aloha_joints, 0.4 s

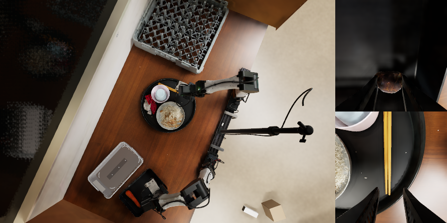R joints 24 94 57 -40 7 25, 305 -133 77, 25 -1 -97, -2 -100 1, 36. L joints 50 111 67 -45 4 76, 229 499 28, 8 -3 -100, -45 -89 0, 36. Camera 317 151 1511, 4 -9 -100, -92 -39 0
[0.873, 1.930, 1.170, -0.785, 0.067, 1.331, 0.39, 0.427, 1.636, 0.987, -0.695, 0.122, 0.433, 0.39]

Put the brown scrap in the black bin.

[0.881, 1.938, 1.163, -0.782, 0.081, 1.339, 0.37, 0.427, 1.636, 0.987, -0.695, 0.122, 0.433, 0.39]
